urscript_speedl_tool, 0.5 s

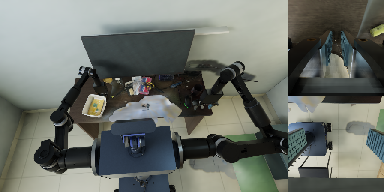R 359 947 450, -4 100 -1, 100 4 5, 84. L -369 1225 695, 1 100 -1, 100 -1 4, 14. Camera 1247, -2 87 50, 100 2 0

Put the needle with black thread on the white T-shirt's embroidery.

speedl(in_tool([0.000, 0.000, 0.000, 0.00, 0.00, 0.00]), a=5) # right
rq_move(0) # right
speedl(in_tool([0.000, 0.001, 0.011, 0.00, 0.00, 0.00]), a=5) # left
rq_move(214) # left
